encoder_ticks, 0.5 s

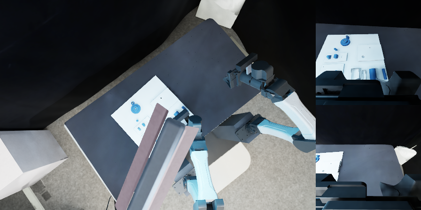R joints -1 72 71 -42 1 0, 332 -256 231, 74 -2 -67, -2 -100 0, 74. L joints -36 83 53 -20 -23 -28, 316 81 101, 71 -3 -70, 0 -100 4, 49. Camera 355 200 1075, 10 -8 -99, -62 -78 0
2039,2862,2861,1567,2054,2051,74,1642,2994,2651,1823,1785,1725,49

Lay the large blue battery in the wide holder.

2039,2862,2861,1567,2054,2051,74,1586,3073,2631,1915,1707,1642,49
